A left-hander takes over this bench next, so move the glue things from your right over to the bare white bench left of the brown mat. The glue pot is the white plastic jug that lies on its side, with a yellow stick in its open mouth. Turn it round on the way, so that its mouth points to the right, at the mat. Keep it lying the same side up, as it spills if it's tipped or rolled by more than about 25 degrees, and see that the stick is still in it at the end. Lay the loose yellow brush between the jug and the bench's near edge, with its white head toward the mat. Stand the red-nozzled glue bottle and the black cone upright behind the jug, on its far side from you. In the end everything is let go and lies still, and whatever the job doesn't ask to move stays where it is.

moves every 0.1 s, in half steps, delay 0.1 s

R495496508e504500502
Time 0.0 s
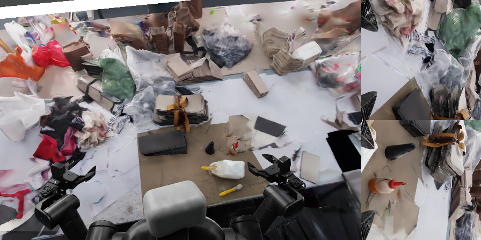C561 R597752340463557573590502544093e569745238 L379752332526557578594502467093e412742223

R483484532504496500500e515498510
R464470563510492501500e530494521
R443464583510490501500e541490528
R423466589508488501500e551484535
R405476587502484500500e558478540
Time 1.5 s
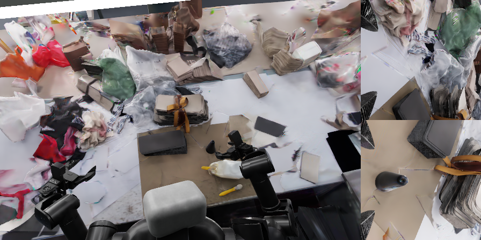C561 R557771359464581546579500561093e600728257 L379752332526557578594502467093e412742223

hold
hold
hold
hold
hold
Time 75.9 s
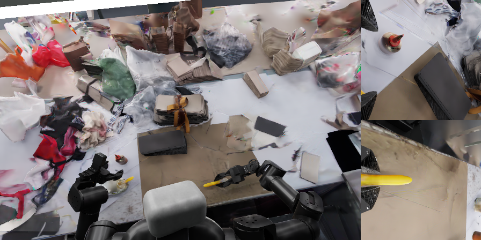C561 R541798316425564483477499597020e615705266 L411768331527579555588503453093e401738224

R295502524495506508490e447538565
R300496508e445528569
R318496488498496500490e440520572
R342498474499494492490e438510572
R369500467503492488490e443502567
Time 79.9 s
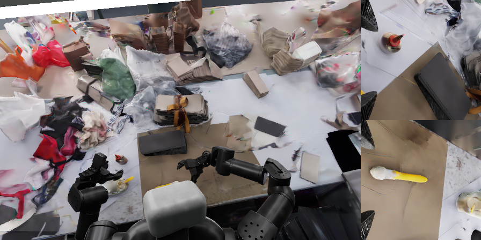C561 R504790322439575475462500592093e602700290 L411768331527579555588503453093e401738224

R659388556511482487500e566422460
R659390542512484485500e559428454
R648398527510486483500e551438451
R627412515508490485500e539452454
R596432508507492489500e528464463
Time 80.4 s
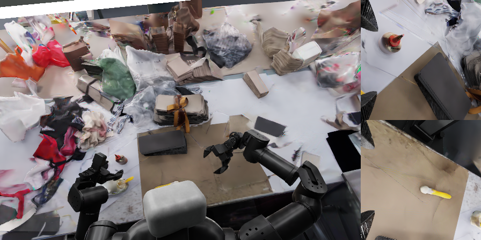C561 R542764330454584472448500585093e615685281 L411768331527579555588503453093e401738224

R560460504505496492500e517478476
R522482502e507492491
R504494498
hold
hold
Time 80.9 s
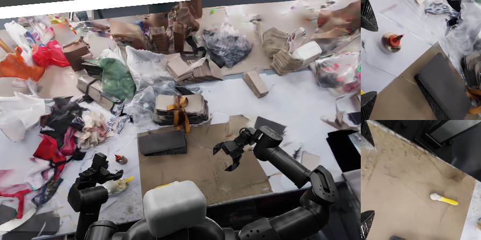C561 R549759331457586473446500584093e618681277 L411768331527579555588503453093e401738224

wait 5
L516506500500506500500e502500500
L557526496498524502500e506504499
L610550485494544503500e513506495
L656572463492560503500e519508492
L687578440492570503500e523510488
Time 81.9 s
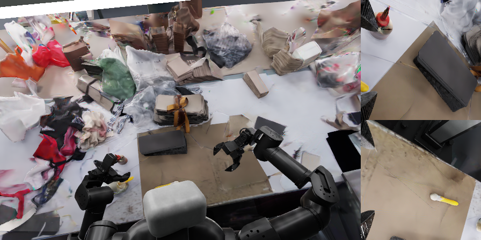C561 R550759331457586473446500584093e619681277 L430776329538581545572505430093e403738223

L693578415490572501500e523508486
L681568402492570499500e521508486
L642552406494558497500e518504486
L589530433494536497500e513504489
L537512470496514500500e506502497
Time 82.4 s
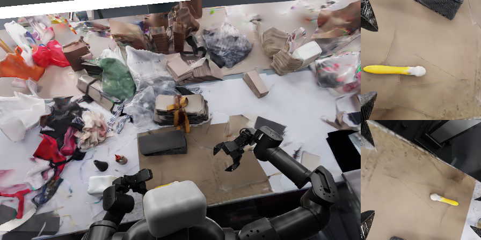C561 R550759331457586473446500584093e619681277 L468790309554583515526500404093e407740221

L511504493
hold
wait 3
L514520505e512504499
L541566514e533516507
L567600515e549522515
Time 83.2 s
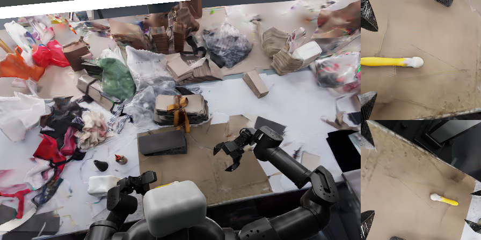C561 R550759331457586473446500584093e619681277 L472796310554583515525501403093e410741222

L562584504e543518514
L534538499e521508506
L510508501
hold
hold
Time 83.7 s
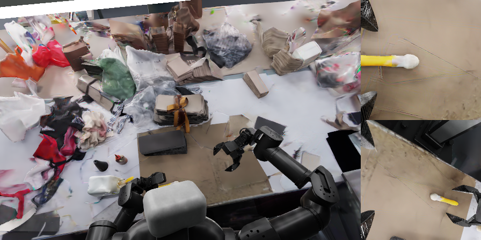C561 R550759331457586473446500584093e619681277 L480807311554583514525500403093e416744224

hold
L502500500502500500460
L502502500500500500460
L502502498500500498460
L500500500500500498460
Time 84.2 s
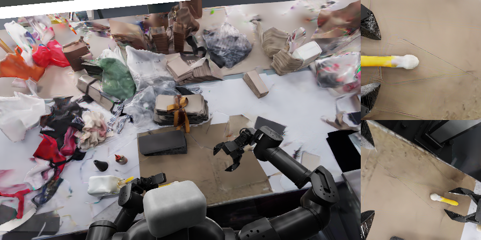C561 R550759331457586473446500584093e619681277 L480807311554583514525500403055e416744224

L498500500500500500460
L500500500500500500462
L500500500500500500475
L500500500500500500487
L500500500500500500487
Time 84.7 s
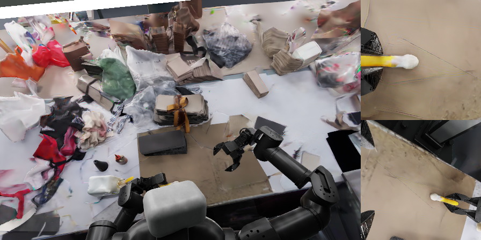C561 R550759331457586473446500584093e619681277 L480807311554583514525500403020e415743223

L484486496500498500487e493496493
L451450485e472486477
L416408472498500498490e448472461
L405382462500502500490e436462455
L417386462504506504490e440460460
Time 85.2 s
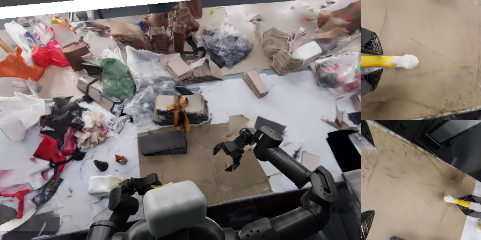C561 R550759331457586473446500584093e619681277 L467791305555582512524498403020e409740218

L451420469504506502490e459470472
L479466486e481486484
L492494495
hold
hold
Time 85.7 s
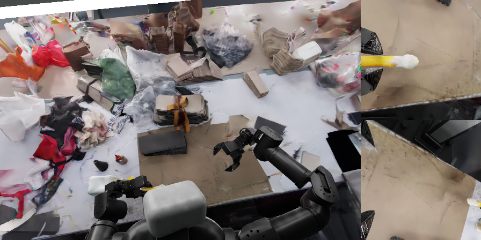C561 R550759331457586473446500584093e619681277 L460781301555583512522500402020e402735213

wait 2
L494504497e496498496
L481520488498504504490e491490489
L460542476495506506490e484482478
L441558464491506505490e479472468
L418568452489506507490e472464461
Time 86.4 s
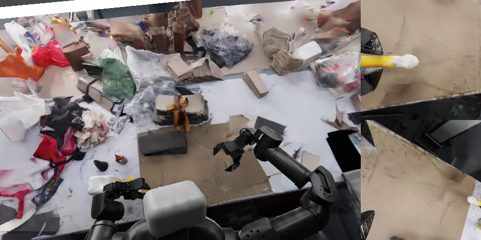C561 R550759331457586473446500584093e619681277 L454787297554584507517498402020e399731209

L405570442491506507490e468454459
L394564435491506505490e464446456
L386554430492506501490e464442460
L382538434e463438464
L381522440498500500490e463436468
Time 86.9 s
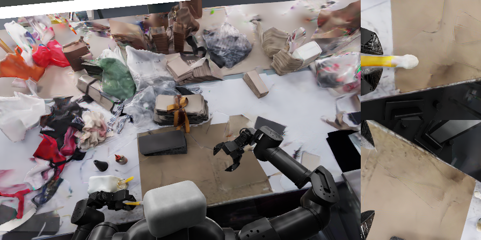C561 R550759331457586473446500584093e619681277 L430801281553585500511493401020e391719200

L389504449502500498490e466436475
L393492461506498499490e470440481
L406484471508498501490e473446485
L422480480508498501490e479454490
L443480486e484466494
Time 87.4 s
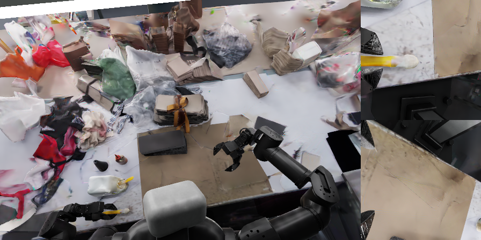C561 R550759331457586473446500584093e619681277 L407798273556583505511499401020e384706195

L463488492504498500490e490480499
L484494498e496492500
L494500497
hold
hold
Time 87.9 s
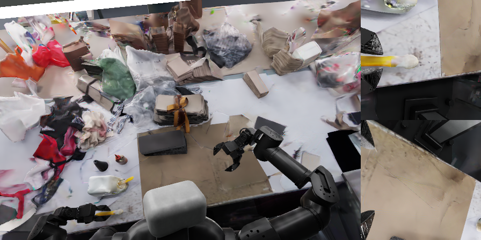C561 R550759331457586473446500584093e619681277 L403796272556583507511501401020e383703195

hold
L498524500e501514510
L498568500e504538524
L502578500e505544529
L506542499e504526517
L504510502
hold
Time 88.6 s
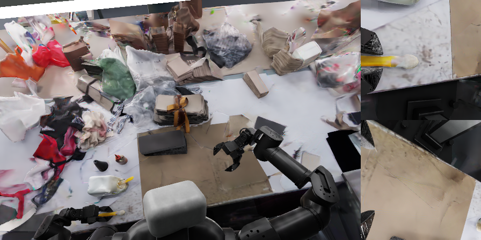C561 R550759331457586473446500584093e619681277 L403807272556583507512501401020e383708198

hold
hold
hold
L500500500500502500540
L500500500500500500540
L500500500498500500540
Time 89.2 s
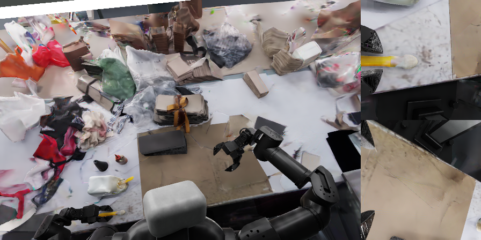C561 R550759331457586473446500584093e619681277 L403807272556583507511501401044e383708198

L500500500498500500540
L500498500500500500536
L500498500500500500525
L500498500500500500512
hold
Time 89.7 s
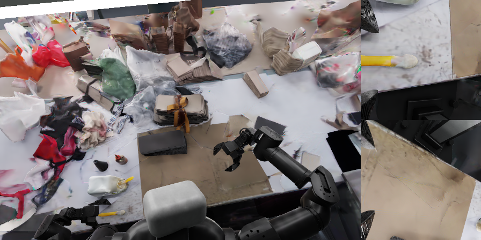C561 R550759331457586473446500584093e619681277 L403807272556583506511500401092e383708198

hold
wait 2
L484480498e498492496
L450432497e493474485
L426394495e492458479
L434408495e494462481
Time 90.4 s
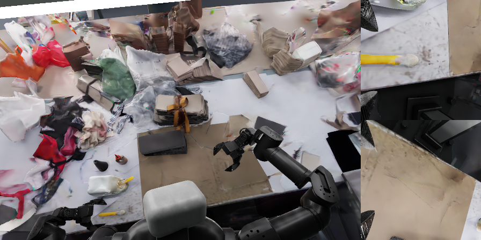C561 R550759331457586473446500584093e619681277 L395795271557582506511499401092e383705196

L466458499e497482490
L492490499
hold
hold
hold
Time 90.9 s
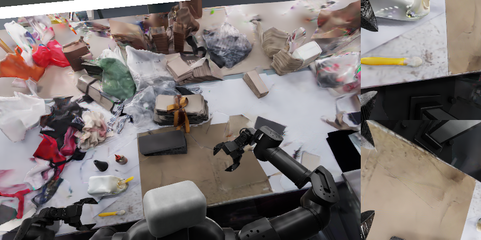C561 R550759331457586473446500584093e619681277 L391790271556583506511500401092e382701195

hold
hold
hold
hold
hold
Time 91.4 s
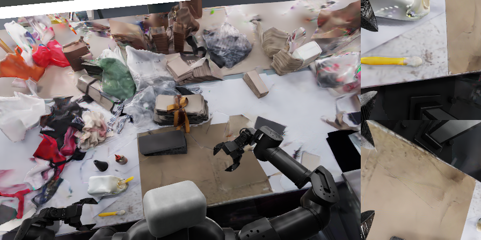C561 R550759331457586473446500584093e619681277 L391790271556583506511500401092e382701195

hold
hold
hold
hold
hold
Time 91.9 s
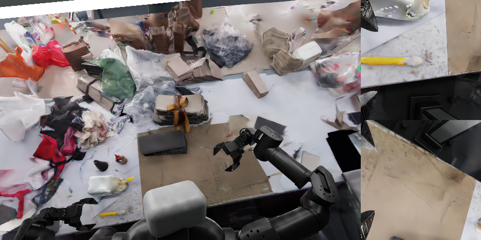C561 R550759331457586473446500584093e619681277 L391790271556583506511500401092e382701195

done
